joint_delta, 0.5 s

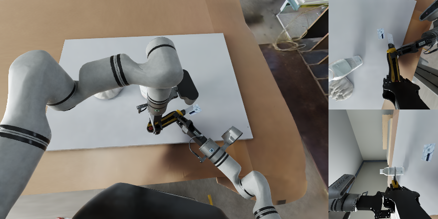R joints 4 113 -119 -69 -33 -43 137, 372 11 140, 57 82 0, 1 0 -100, 19. L joints -84 -92 126 69 97 103 174, 321 85 151, -6 10 -99, -86 -50 0, 43. Camera 132 7 721, 41 9 -91, 21 -98 0

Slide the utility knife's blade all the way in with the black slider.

R470514453462506530472499 L501501500501501496501457
